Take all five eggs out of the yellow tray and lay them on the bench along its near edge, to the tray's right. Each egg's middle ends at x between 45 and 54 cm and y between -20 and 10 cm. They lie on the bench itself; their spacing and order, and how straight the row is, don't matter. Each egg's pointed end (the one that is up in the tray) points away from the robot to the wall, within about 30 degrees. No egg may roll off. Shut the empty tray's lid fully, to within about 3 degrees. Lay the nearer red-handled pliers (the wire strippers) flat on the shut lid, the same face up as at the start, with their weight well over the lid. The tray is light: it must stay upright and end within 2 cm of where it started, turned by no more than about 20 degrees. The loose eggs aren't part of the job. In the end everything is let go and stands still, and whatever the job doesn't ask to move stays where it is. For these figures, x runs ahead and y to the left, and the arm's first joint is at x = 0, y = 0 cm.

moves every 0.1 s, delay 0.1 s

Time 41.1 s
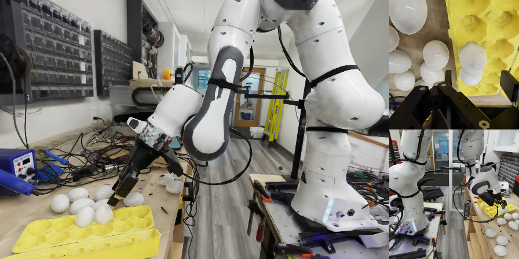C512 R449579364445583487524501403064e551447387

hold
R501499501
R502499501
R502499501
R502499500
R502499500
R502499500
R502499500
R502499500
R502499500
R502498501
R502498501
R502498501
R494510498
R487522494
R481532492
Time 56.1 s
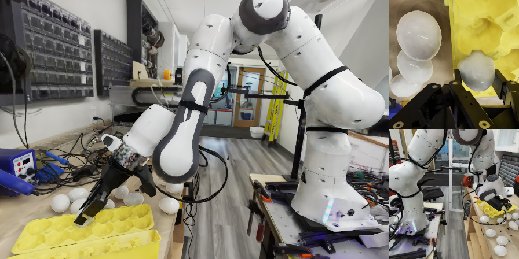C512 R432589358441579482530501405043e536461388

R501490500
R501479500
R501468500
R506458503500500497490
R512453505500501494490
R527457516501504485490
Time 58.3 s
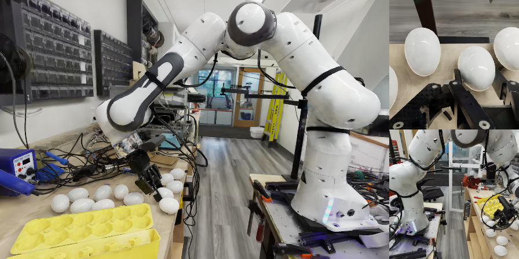C512 R478595395556582491490495401043e535465398

R500499508505502497490
R502499509505502497490
R502499509505502498490
R503499508505502498490
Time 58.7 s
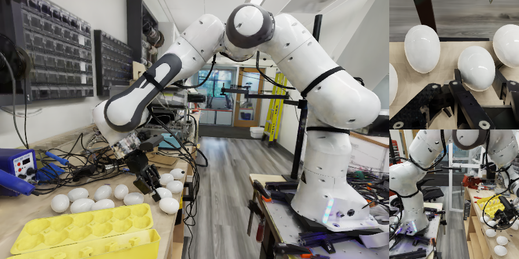C512 R477595395557582491490496401043e534467398

R503499507504502498490
R502499505503501498490
R501499502
hold
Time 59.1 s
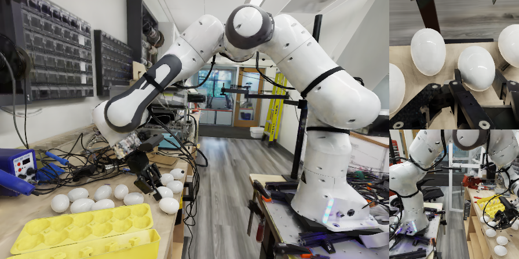C512 R478595397558581493488500401043e534467398

hold
hold
R500499500500500500514
R501500500500500500511
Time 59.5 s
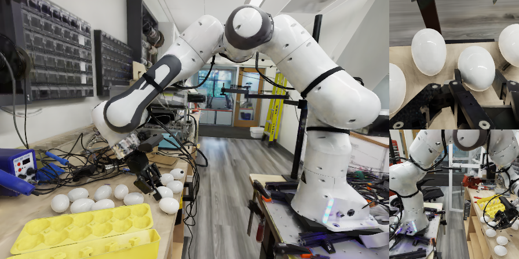C512 R478595397559581493488500401043e533467398

R501500500500500500511
R501500500500500500505
hold
hold
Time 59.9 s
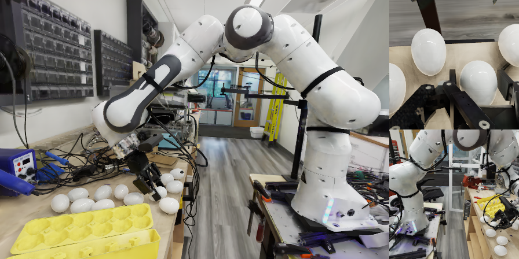C512 R478595397559581493488500401054e533467398

hold
hold
hold
hold
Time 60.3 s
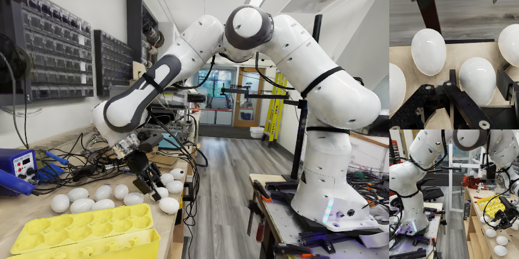C512 R478595397559581493488500401054e533467398

hold
R501493500
R501487500
R500473500
R500459500
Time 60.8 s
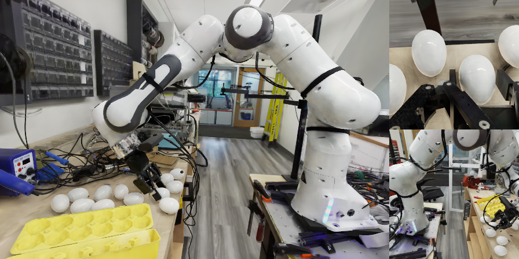C512 R478594397559580493488501401054e534466398

R499449498500497501500
R500443495500495502500
R501451488500488502500
R504460483499482503500
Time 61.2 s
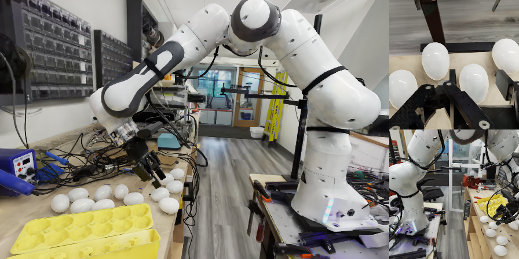C512 R477580397559581496491502400054e537461396

R507475476500473503489
R511487471500467503489
R513494464501461503481
R513497459501457504490
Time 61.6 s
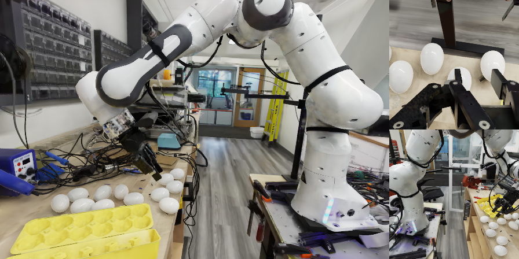C512 R478574389557581514518504402042e541456390

R512498455501454505487
R512497452501451505500
R512496451501449505500
R512496451501447505500
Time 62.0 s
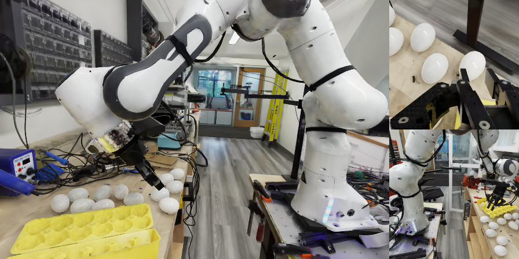C512 R479575374541582541560509420028e545452381

R511497452501447505500
R511497454501447504500
R511500459501449504500
R510502464500451503500
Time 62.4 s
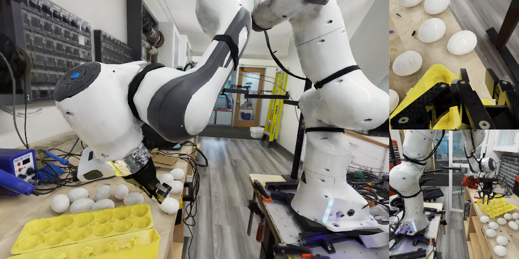C512 R481576359512581558591515461028e551448373

R510505471500455502500
R509507476500458501500
R508507483500463501500
R507507487500467501500
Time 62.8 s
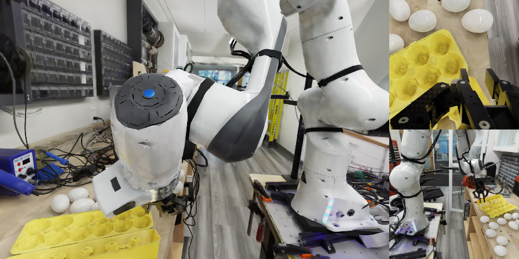C512 R481579350484579560598519501028e555445370

R507503492500475500500
R507500494499481499500
R506497496499487499500
R505495496498491499500
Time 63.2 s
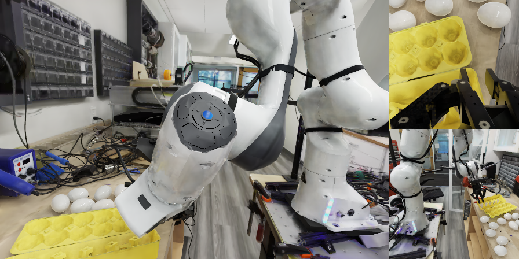C512 R482581349473578557596520519028e557444369

R505495497498494499500
R505496496498495499500
R505496496498495499500
R505496498498496499500
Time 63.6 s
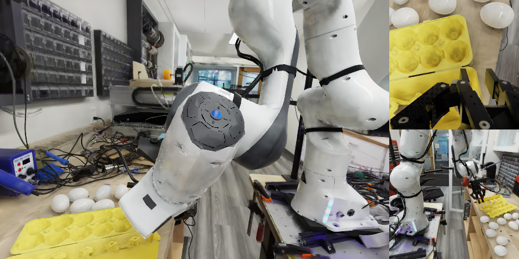C512 R482581348471578556596519522028e559443370

R504497499499497499500
R502498500
hold
hold
